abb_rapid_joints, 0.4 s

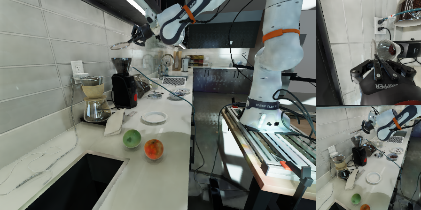R joints -7 6 -1 -126 -1 200 -89, 731 -107 428, 92 -14 -37, -37 5 -93, 2. Camera 358 720 340, 22 -91 -35, -97 -23 0
MoveAbsJ [-7.1,6.5,-1.4,-125.9,-1.1,200.4,-89.1], vmax, fine, tool0;
g_MoveTo 1.7;

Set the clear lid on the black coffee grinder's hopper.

MoveAbsJ [-7.5,8.4,-1.0,-124.2,-1.5,197.8,-88.7], vmax, fine, tool0;
g_MoveTo 0.0;
